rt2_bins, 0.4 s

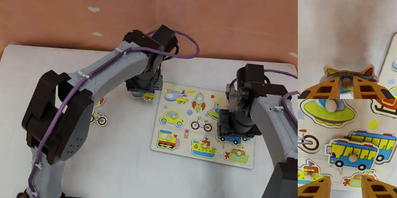R 241 -239 61, -3 -1 -100, 3 -100 1, 31. L 355 20 58, 7 6 -100, 4 -100 -6, 11. Camera 24 -26 813, 37 3 -93, 8 -100 0

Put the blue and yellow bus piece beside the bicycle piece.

0 128 127 125 128 128 128 169 128 128 128 128 127 129 255
